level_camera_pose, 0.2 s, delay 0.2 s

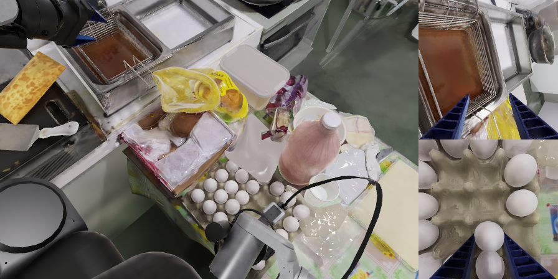R 133 785 120, 30 91 27, 67 0 -74, 44. L -308 483 612, 34 66 67, 70 -65 29, 64. Camera 821, 0 88 48, 100 0 0
R533696280530591527567500426044 L423621403534566567570435529064

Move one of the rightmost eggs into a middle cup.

R533696280530591527567500426061
